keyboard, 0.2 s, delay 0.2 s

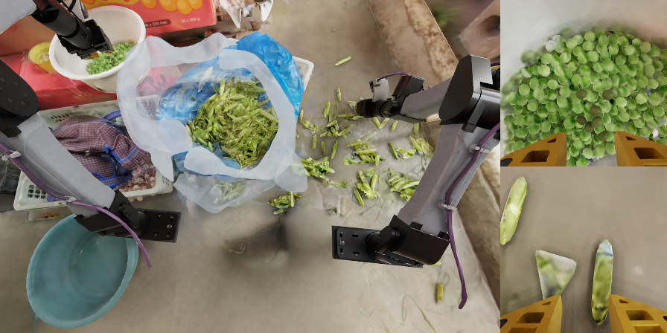R 426 707 463, -12 76 63, 99 2 15, 28. L -464 437 496, -17 90 40, 92 1 38, 28. Camera 737, -5 96 29, 100 5 0

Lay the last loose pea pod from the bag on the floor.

R> a36 r37 s12 i1 e1 x1 L> d3 r22 s8
